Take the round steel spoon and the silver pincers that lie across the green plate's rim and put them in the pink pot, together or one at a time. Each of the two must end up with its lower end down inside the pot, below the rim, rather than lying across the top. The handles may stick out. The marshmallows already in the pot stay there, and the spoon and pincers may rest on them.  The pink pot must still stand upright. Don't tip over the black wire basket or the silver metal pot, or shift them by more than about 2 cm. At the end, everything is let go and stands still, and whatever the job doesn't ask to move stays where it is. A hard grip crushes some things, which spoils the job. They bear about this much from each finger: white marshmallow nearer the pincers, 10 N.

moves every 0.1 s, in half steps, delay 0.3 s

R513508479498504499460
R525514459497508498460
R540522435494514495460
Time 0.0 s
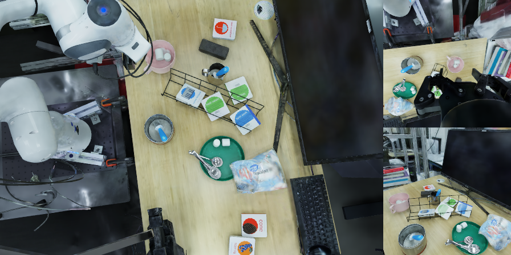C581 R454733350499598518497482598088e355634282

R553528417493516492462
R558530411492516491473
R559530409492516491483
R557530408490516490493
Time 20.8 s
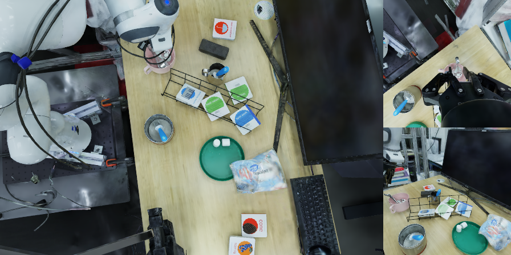C581 R460758371471594516548500588041e399630302

hold
hold
hold
hold
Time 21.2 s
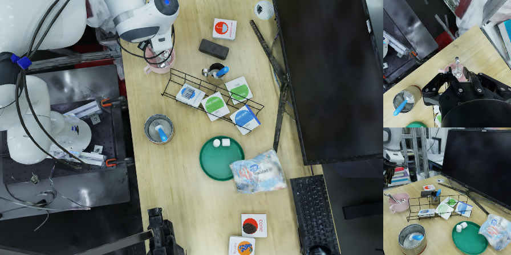C581 R460758371471594516548500588041e399630302

hold
hold
hold
hold
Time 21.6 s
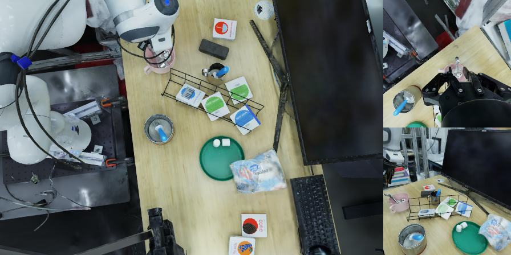C581 R460758371471594516548500588041e399630302

hold
hold
hold
hold
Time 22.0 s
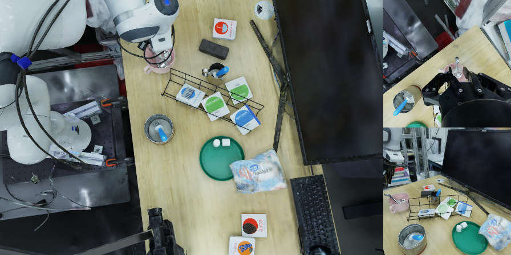C581 R460758371471594516548500588041e399630302

done
